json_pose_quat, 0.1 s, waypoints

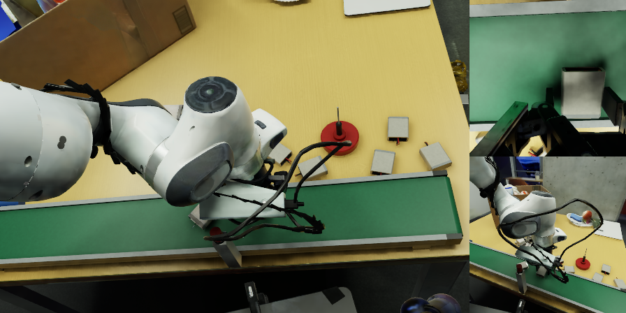R 514 -110 54, 1 0 -100, 11 99 0, 54. Camera 109 -225 871, 53 16 -84, -6 -97 -22
{"arm": {"position": [0.514, -0.110, 0.054], "rotation": [0.003, 0.055, 0.998, 0.000], "gripper": 0.054}}

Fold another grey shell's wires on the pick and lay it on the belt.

{"arm": {"position": [0.512, -0.110, 0.073], "rotation": [0.002, 0.056, 0.998, -0.001], "gripper": 0.055}}
